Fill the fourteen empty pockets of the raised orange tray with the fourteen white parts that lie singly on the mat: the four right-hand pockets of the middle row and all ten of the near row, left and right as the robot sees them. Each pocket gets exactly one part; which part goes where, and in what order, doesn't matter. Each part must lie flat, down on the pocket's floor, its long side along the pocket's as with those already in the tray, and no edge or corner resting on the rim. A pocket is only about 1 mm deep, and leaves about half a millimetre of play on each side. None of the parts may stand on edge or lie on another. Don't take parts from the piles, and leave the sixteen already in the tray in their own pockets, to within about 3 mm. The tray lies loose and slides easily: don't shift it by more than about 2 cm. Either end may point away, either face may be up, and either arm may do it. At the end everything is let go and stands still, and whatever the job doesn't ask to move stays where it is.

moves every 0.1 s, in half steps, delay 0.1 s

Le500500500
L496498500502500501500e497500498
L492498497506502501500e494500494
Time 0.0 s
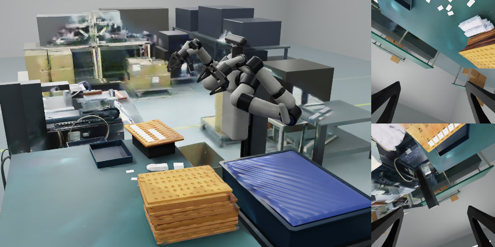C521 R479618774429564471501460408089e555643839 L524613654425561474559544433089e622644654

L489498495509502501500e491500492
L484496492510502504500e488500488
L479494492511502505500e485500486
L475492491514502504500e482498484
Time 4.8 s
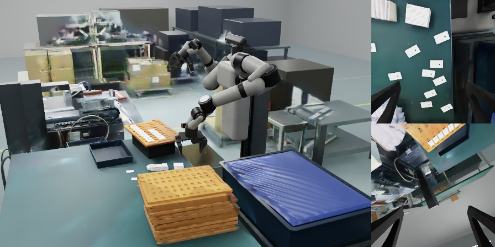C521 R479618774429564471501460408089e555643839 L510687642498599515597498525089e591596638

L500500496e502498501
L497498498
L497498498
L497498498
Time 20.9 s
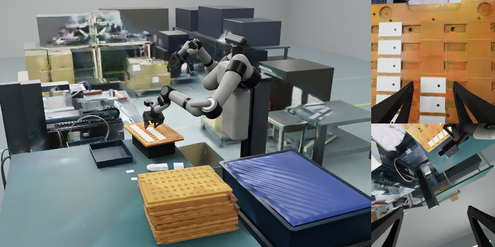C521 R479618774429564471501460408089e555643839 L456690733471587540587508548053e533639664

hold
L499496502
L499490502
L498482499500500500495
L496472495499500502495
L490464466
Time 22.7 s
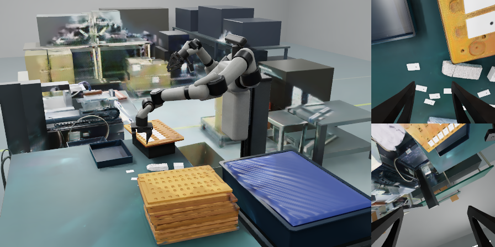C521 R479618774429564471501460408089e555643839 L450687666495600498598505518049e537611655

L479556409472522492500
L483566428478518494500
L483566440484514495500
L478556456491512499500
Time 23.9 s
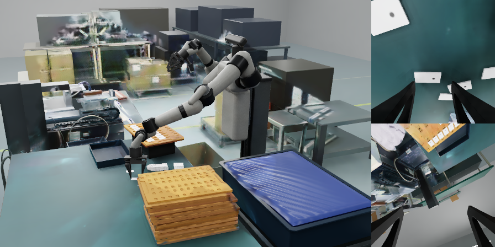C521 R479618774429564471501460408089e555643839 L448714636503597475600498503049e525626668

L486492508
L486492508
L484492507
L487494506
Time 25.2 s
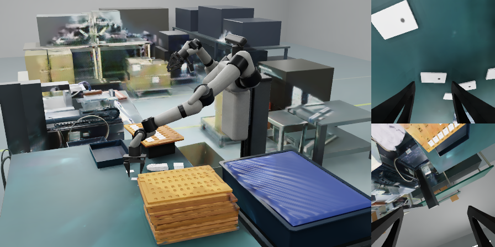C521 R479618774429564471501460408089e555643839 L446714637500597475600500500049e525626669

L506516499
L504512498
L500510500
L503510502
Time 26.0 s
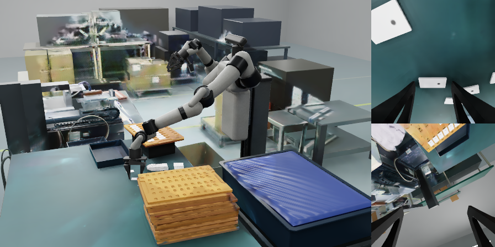C521 R479618774429564471501460408089e555643839 L446716636499597475600500497049e525627669

L502504501
L503506502
L503504502
L502504501
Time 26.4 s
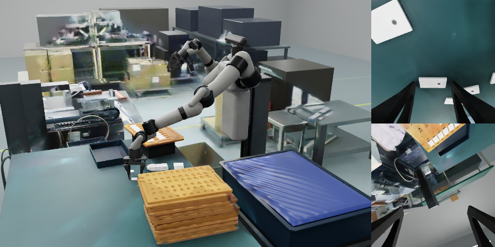C521 R479618774429564471501460408089e555643839 L446716636499597475600500497049e525627669

L503504502
L503504502
L504504500501500498495
L502504501501500498495
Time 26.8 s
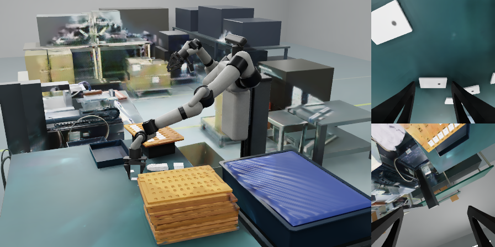C521 R479618774429564471501460408089e555643839 L446716636499597475600500497048e525627669

L503504499501500498495
L503504502501502498495
L503504502501500498495
L502504501500500500495
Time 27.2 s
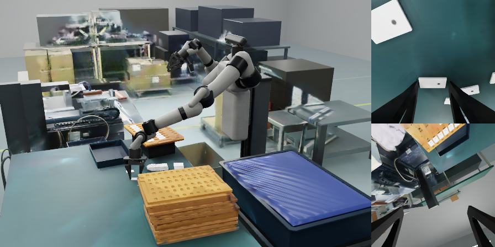C521 R479618774429564471501460408089e555643839 L446716636500597476600500498041e525627669

L502504501500500500495
L502504501500500500495
L500502500500500500495
L500504500500500500495
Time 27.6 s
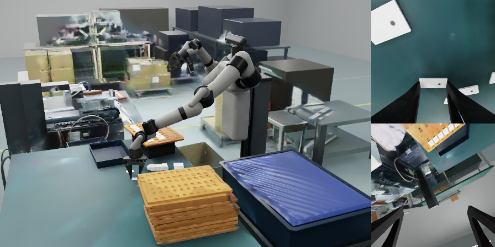C521 R479618774429564471501460408089e555643839 L446716636500597475600499497034e525627669

L502504501500500500495
L502504501500500500495
L502504501500502500495
L502504501502500501508
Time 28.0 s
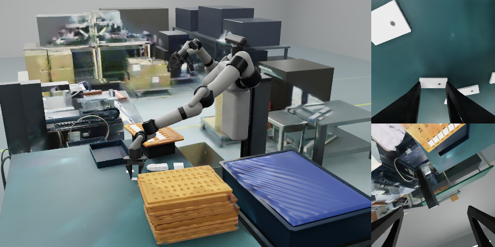C521 R479618774429564471501460408089e555643839 L446716636500597475600500497033e525627669

hold
hold
L501504503
L502504501
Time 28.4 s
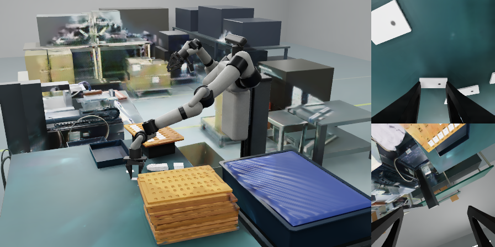C521 R479618774429564471501460408089e555643839 L446716636499597475600500497033e525627668

L502504501
L502494504
L500484507
L500470507
L496454507
L494454499
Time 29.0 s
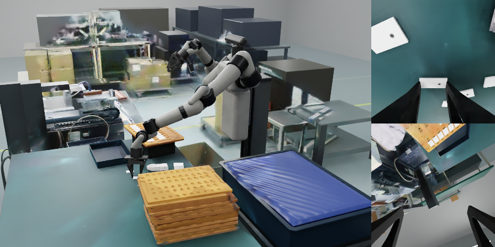C521 R479618774429564471501460408089e555643839 L447716640500597477600499496033e526626667

L493458489
L497476489
L498484492
L499486494
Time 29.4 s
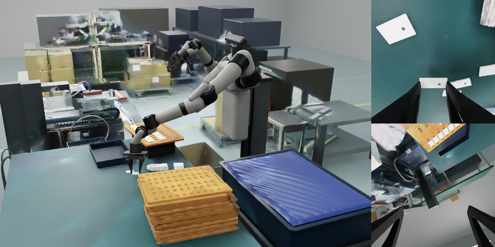C521 R479618774429564471501460408089e555643839 L446711639499597477600501496033e528623665

L498488496
L499488494
L497488493
L496490495
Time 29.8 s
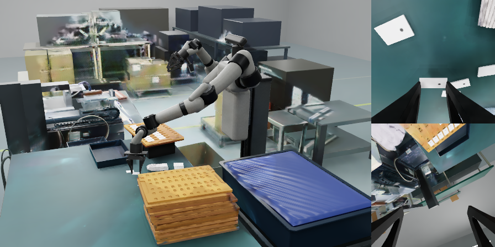C521 R479618774429564471501460408089e555643839 L447711640499597477600500496033e528623665

L497492498
L497494498
hold
hold
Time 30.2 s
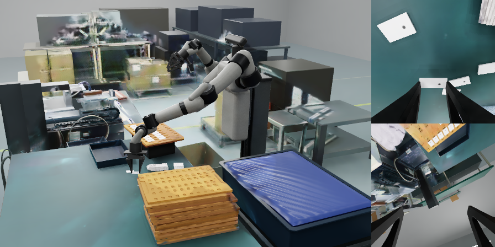C521 R479618774429564471501460408089e555643839 L446710639499597477600500497033e528622665

hold
hold
L501488503
L500476507
L499452528
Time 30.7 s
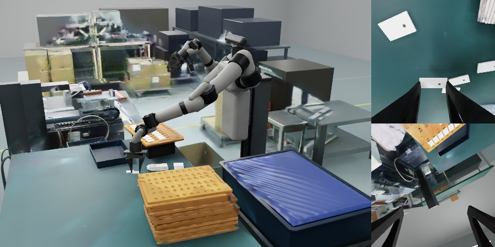C521 R479618774429564471501460408089e555643839 L446708639499597476600500497033e529621664

L502436546500498500500
L503418575505492503500
L503410594509486505500
L504418611511482505500
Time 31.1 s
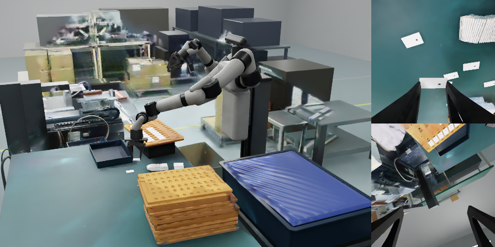C521 R479618774429564471501460408089e555643839 L447695652499598479600501501033e532614661

L506432619513478506500
L511458631513476506500
L511476638514476504500
L509492649516478505500
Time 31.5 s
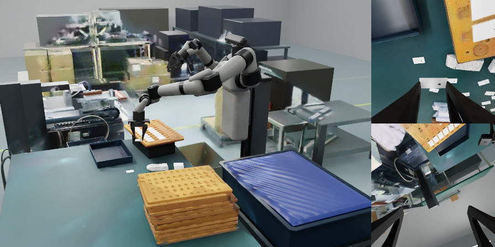C521 R479618774429564471501460408089e555643839 L448682675497599487598505520033e531608662

L507500652517476506500
L506504654516478508500
L508506655516480508500
L509506649515484507500
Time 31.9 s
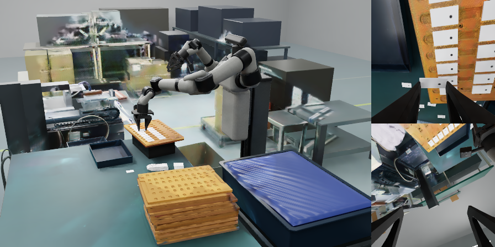C521 R479618774429564471501460408089e555643839 L449681704495600496592506538033e525611671

L509506637511486505500
L507508617508492503500
L507510603504496500500
L505518576
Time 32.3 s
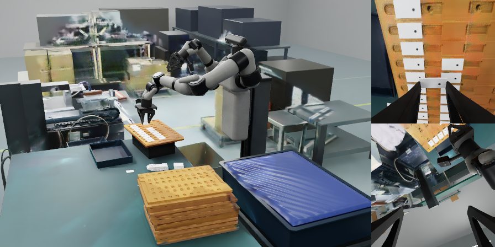C521 R479618774429564471501460408089e555643839 L451682729492600503589506546033e519618684

L502522558
L502524532
L501522510
L499516497
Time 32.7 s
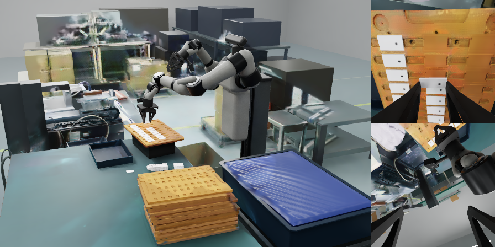C521 R479618774429564471501460408089e555643839 L451685739493600504588505547033e517621692

L500510496
L499504497
L500504500
L500504500
L500504500
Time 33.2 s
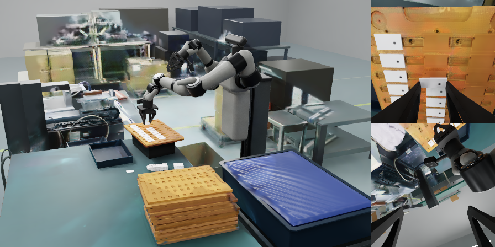C521 R479618774429564471501460408089e555643839 L451686739493600504588505547033e517622692

hold
hold
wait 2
Le499472502
Le498444511
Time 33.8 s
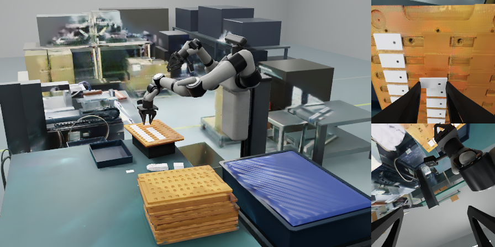C521 R479618774429564471501460408089e555643839 L452687739493600503588505547033e517621692

L493494496e500426519
L489488495e502424527
L487490494499500506500e507424535
L473486486495498511500e507440530
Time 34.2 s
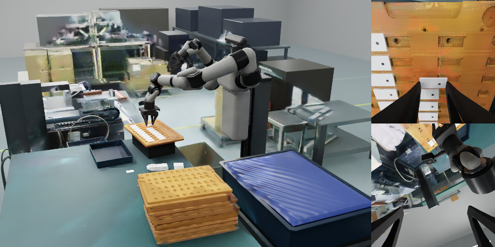C521 R479618774429564471501460408089e555643839 L455689741498600506589499546033e517611695

L465484476493496515500
L476488483496496510500
L489496491
L491496492
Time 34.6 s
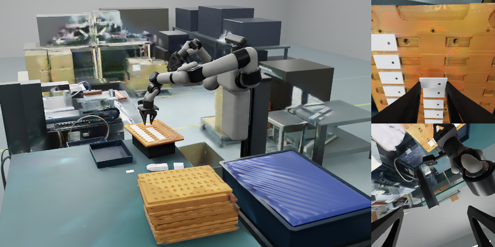C521 R479618774429564471501460408089e555643839 L452687738493600503588505547033e517606697

hold
L502500504
hold
hold
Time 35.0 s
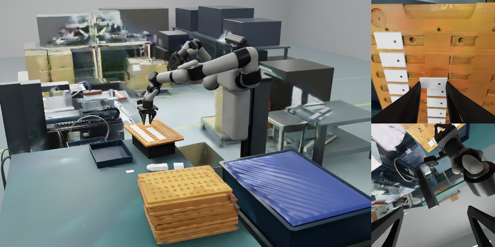C521 R479618774429564471501460408089e555643839 L451687738492600503588506547033e518605698

hold
hold
L499504502
L499508502
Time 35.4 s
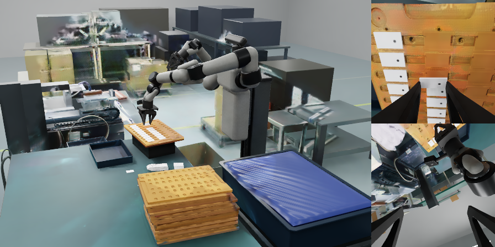C521 R479618774429564471501460408089e555643839 L451687738492600503588505548033e518605698

L501514503
L502518501
L503518499
L501514498
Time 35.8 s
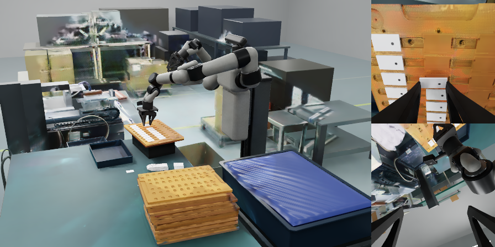C521 R479618774429564471501460408089e555643839 L451689738492600503588505548033e517606699

L500510500
L503510499
L508508495
L512506491
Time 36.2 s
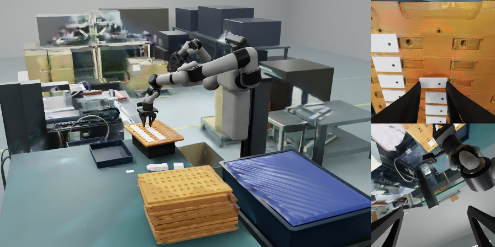C521 R479618774429564471501460408089e555643839 L451690738492600503588506548033e517607699

L514506492
L512506496
L512506500
L513506501
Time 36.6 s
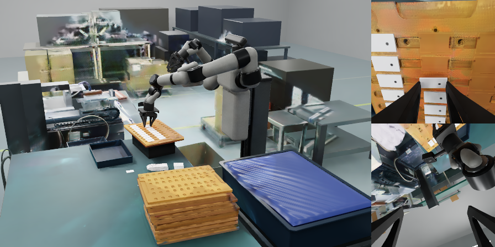C521 R479618774429564471501460408089e555643839 L452690738490599503588507546033e518607697

L512506500
L512506500
L509506501
L509506501
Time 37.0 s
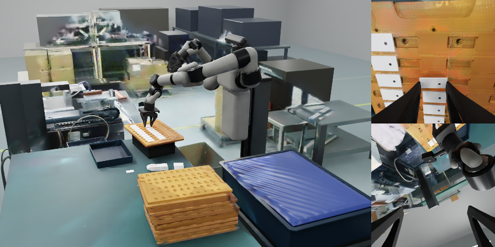C521 R479618774429564471501460408089e555643839 L452690739490599503588508547033e518607696

L509506501
L510506499
L507504500
L507506500
L506504499
L506504499
L505504496
L504502493
L504504493
L504504493
L503502495
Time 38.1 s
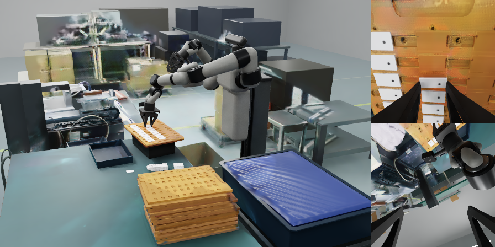C521 R479618774429564471501460408089e555643839 L453690738490599503588507547033e518607696

L503502495
L503502495
L503502495
L503502495
L503502495
L503502492
L501502491
L503502492
L503502492
L503502492
L503502492
L503502492
L501502491
L500502493
L501502494
L500502496500500500514
L501500498500500500512
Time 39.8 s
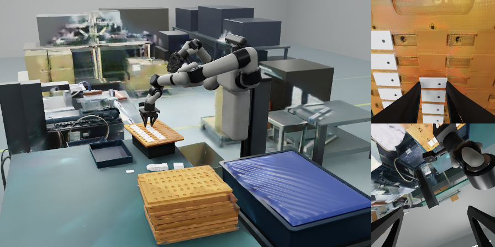C521 R479618774429564471501460408089e555643839 L453690738491600504588506547035e518607695

L498494499500500500506
L501490503
L501480503
L499472502
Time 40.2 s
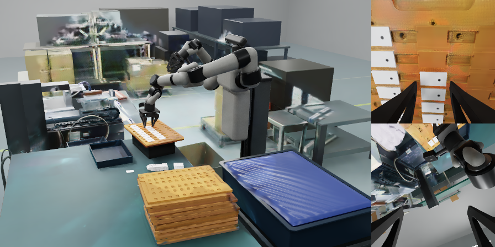C521 R479618774429564471501460408089e555643839 L454690737492600504588505547044e518607694

L509458482
L522452464
L538460423
L551470395500496507500
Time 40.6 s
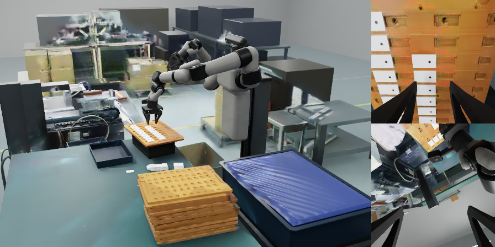C521 R479618774429564471501460408089e555643839 L460684733494600505589503546044e521602687

L564480377501492506500
L568488371501492503500
L569490373501492503500
L567484379504492505500
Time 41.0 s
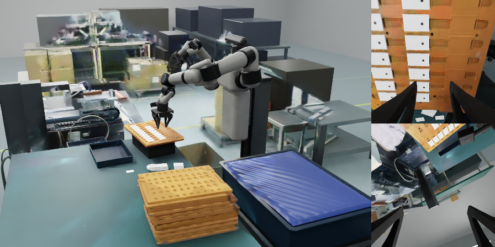C521 R479618774429564471501460408089e555643839 L475682710495600506587502549044e534597665

L567486379503492507500
L568492378502492504500
L569506381502494504500
L567518384504494505500
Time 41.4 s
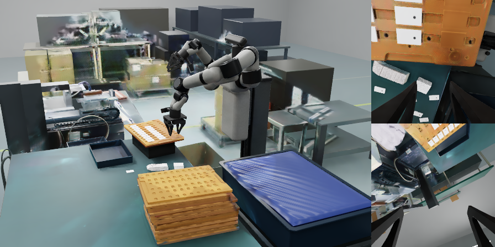C521 R479618774429564471501460408089e555643839 L492683687495599509584500554044e555590650

L567538391504494505500
L562550395502494504500
L549562417
L542574432502496501500
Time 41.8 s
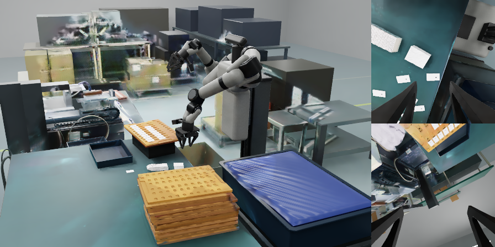C521 R479618774429564471501460408089e555643839 L506692666493599511582499557044e572589645

L522576460
L509574475
L493560493
L489550507
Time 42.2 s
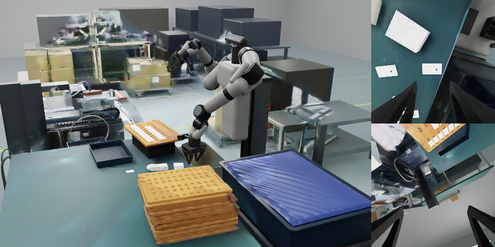C521 R479618774429564471501460408089e555643839 L513707657495599512580497559044e573595642

L482532510500504504500
L482518506499504506500
L480504502497504508500
L478496501499502506500
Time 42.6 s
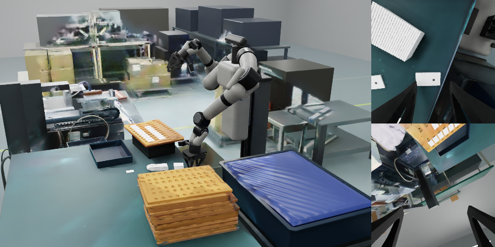C521 R479618774429564471501460408089e555643839 L514714658495599512581497559044e570599641

L479494499499502506500
L481494500499502506500
L483494501499502506500
L483494501499502506500
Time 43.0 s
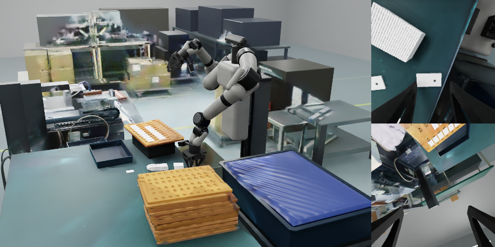C521 R479618774429564471501460408089e555643839 L513714658495599512581497559044e570600641

L485494502
L490496501
L496498500
hold
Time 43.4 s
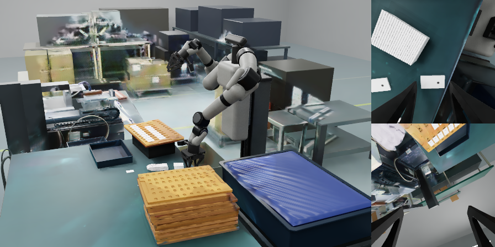C521 R479618774429564471501460408089e555643839 L512714658493599511581499558044e569600641

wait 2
L500504500
L499508502
L499512502
L502514501
L503512499
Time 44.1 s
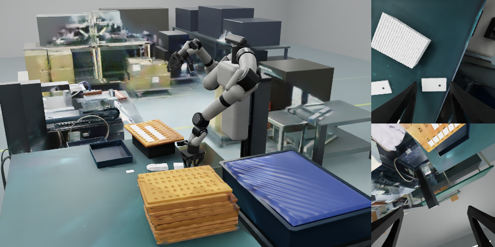C521 R479618774429564471501460408089e555643839 L511715658493599511582500558044e569601641

L502508501
L502506501500500500495
L502506501501500498495
L503506499501500498495
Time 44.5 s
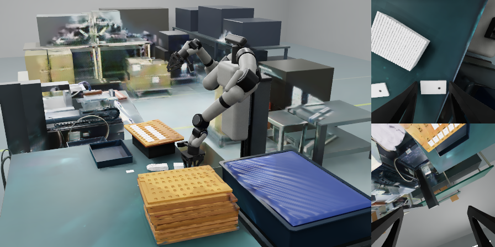C521 R479618774429564471501460408089e555643839 L511716659492599511582500558041e568601641

L503504499501500498495
L504502500501500498495
L504502500501500498495
L506492499500498500495
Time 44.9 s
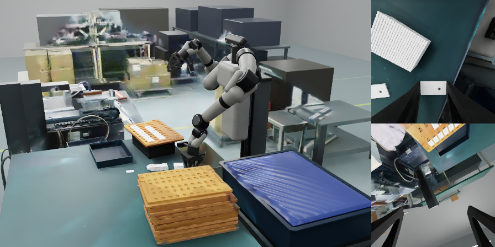C521 R479618774429564471501460408089e555643839 L511717658492599511582500558034e568601641

L504484498500498500495
L507470497501500498495
L505458491500500500508
L509468494
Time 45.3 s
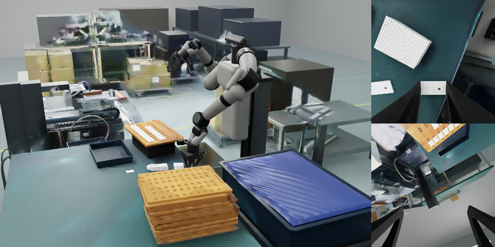C521 R479618774429564471501460408089e555643839 L510713658491599512582500557033e569600641

L510480495
L512492500
L511498502
L509500501
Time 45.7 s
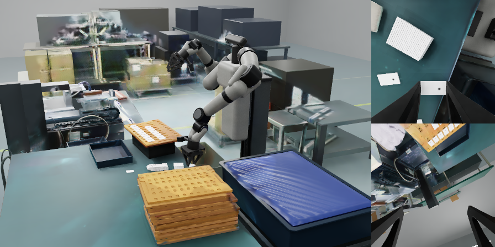C521 R479618774429564471501460408089e555643839 L510709658490599511582501557033e572597642

L509502501
L509502501
L509502501
L506500501
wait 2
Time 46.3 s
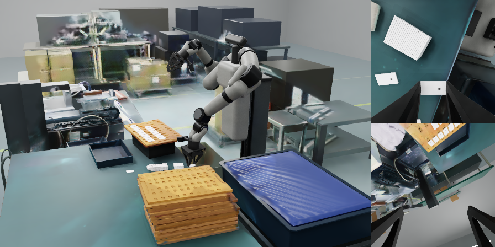C521 R479618774429564471501460408089e555643839 L511709658491599512582500557033e572596642

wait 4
L501490498
L502478497
L488454512
L476438527
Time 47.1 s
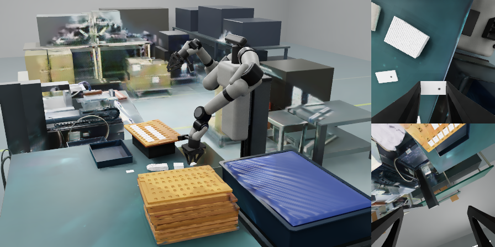C521 R479618774429564471501460408089e555643839 L512706658492599512582499558033e573594642

L452426559502502504500
L429422581505504508500
L418426602508508510500
L420436606508510510500
